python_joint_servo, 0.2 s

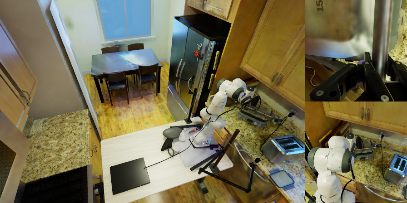R joints 19 0 -5 -139 5 162 -112, 563 132 174, 35 11 -93, -79 -50 -36, 20. Camera -834 -745 1411, 23 70 -67, 95 -31 0
arm.servo_j([0.327, 0.007, -0.095, -2.424, 0.081, 2.820, -1.963])
arm.gripper.move(0.020)

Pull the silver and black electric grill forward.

arm.servo_j([0.299, -0.088, -0.129, -2.471, 0.065, 2.778, -2.035])
arm.gripper.move(0.000)
